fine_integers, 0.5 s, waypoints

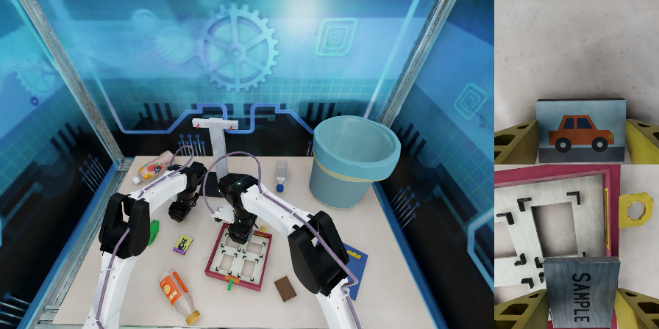R 346 -33 74, 4 3 -100, 94 -33 3, 45. L 466 213 14, 10 32 -94, 94 -34 -1, 61. Camera -42 -63 807, 69 3 -72, 2 -100 -1
34557,-3310,7396,25576,18178,759,4477,46588,21268,1439,-23798,-16686,-3996,6101

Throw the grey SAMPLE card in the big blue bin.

37023,-9597,17710,26584,15188,6176,0,46588,21268,1439,-23811,-16696,-3977,1984
